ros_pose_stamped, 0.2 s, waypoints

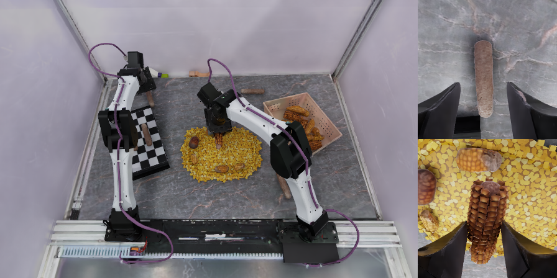R 359 4 99, 32 11 -94, 19 -98 -5, 39. L 616 331 62, 59 14 -80, 34 -94 8, 51. Camera -153 0 959, 49 4 -87, 1 -100 -4
right_pose: {position: {x: 0.3593, y: 0.0041, z: 0.0990}, orientation: {x: -0.981, y: -0.091, z: -0.165, w: 0.039}}
right_gripper: {position: 0.0390}
left_pose: {position: {x: 0.6161, y: 0.3313, z: 0.0620}, orientation: {x: -0.932, y: -0.176, z: -0.318, w: 0.015}}
left_gripper: {position: 0.0510}

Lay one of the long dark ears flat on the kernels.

right_pose: {position: {x: 0.3460, y: 0.0336, z: 0.0848}, orientation: {x: -0.986, y: -0.028, z: -0.162, w: 0.017}}
right_gripper: {position: 0.0189}
left_pose: {position: {x: 0.6150, y: 0.3314, z: 0.0609}, orientation: {x: -0.933, y: -0.174, z: -0.315, w: 0.015}}
left_gripper: {position: 0.0515}
